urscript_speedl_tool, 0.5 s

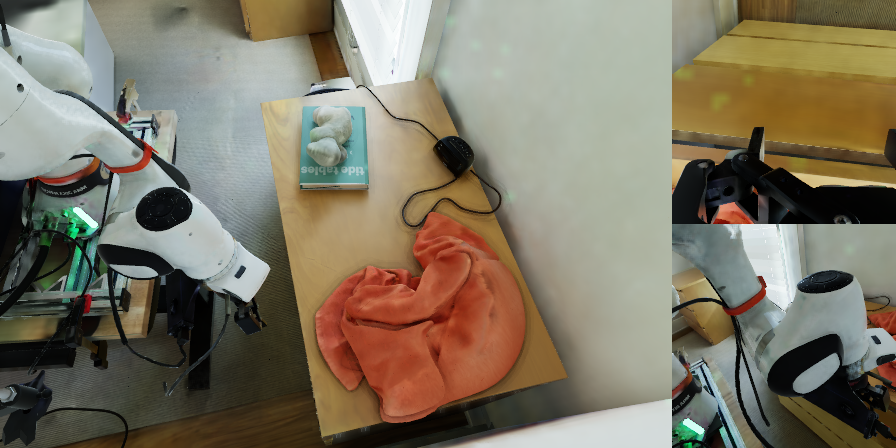R -138 810 260, 22 97 -6, -23 12 96, 88. Camera 843, 1 88 48, 100 -1 0

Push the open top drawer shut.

halt
